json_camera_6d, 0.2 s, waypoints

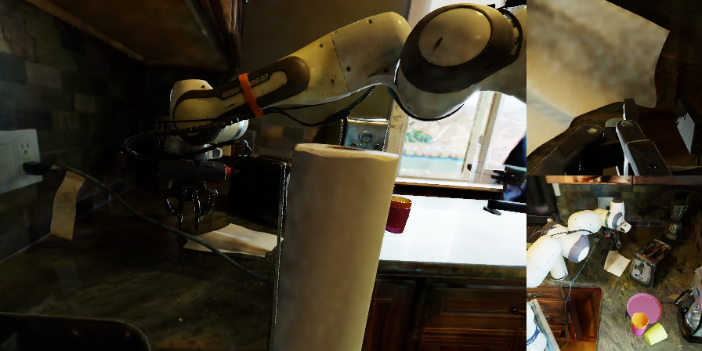R -188 124 646, -8 98 20, -96 -2 -27, 35. Camera 302, 8 -98 -20
{"arm": {"position": [-0.188, 0.124, 0.646], "rotation": [0.255, 0.218, -0.942, -0.964, -0.020, -0.265], "gripper": 0.035}}

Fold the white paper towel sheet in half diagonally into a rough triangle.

{"arm": {"position": [-0.189, 0.124, 0.647], "rotation": [0.252, 0.220, -0.942, -0.965, -0.015, -0.261], "gripper": 0.035}}
